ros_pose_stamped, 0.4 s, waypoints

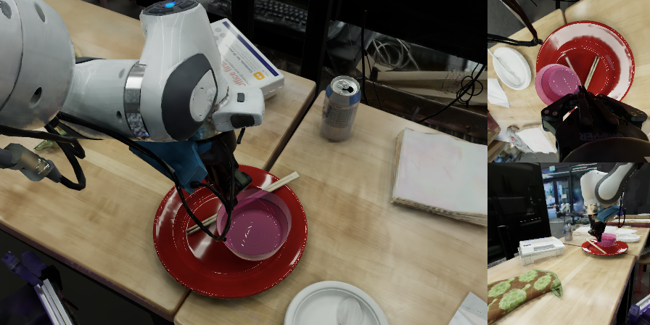R 401 106 64, 4 -25 -97, -7 96 -25, 3. Camera 142 -252 719, 39 48 -78, 78 -63 0
pose: {position: {x: 0.4014, y: 0.1059, z: 0.0639}, orientation: {x: -0.037, y: 0.991, z: -0.127, w: 0.014}}
gripper: {position: 0.0034}

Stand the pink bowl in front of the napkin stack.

pose: {position: {x: 0.3953, y: 0.1070, z: 0.0998}, orientation: {x: -0.045, y: 0.991, z: -0.124, w: 0.006}}
gripper: {position: 0.0000}
